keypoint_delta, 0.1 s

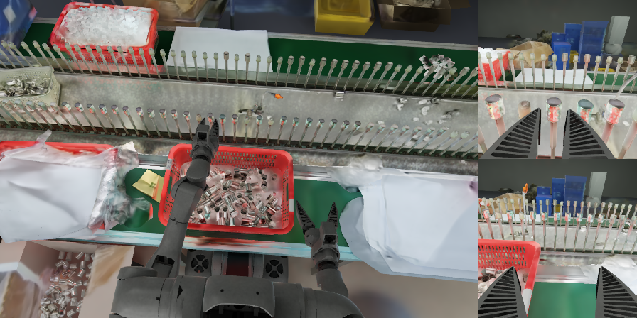R 292 1052 334, 5 40 91, 100 -3 -4, 119. L -99 1079 694, 6 38 92, 100 -1 -6, 37. Camera 1338, 2 90 44, 100 -2 0

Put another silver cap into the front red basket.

L501505520503499501494498501
